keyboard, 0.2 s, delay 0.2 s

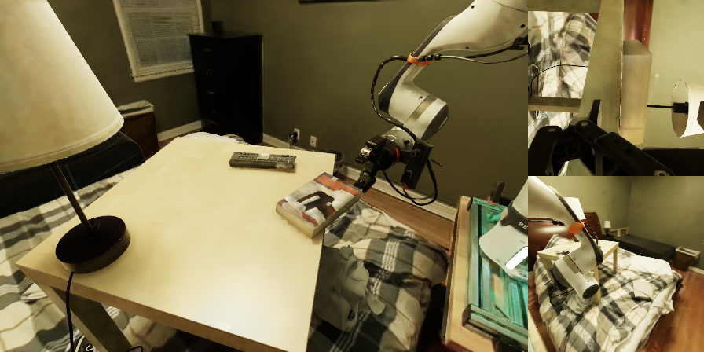R 207 362 506, -73 3 -68, -1 -100 -4, 87. Camera 818, -2 57 82, 100 4 0

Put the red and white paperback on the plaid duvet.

> d1
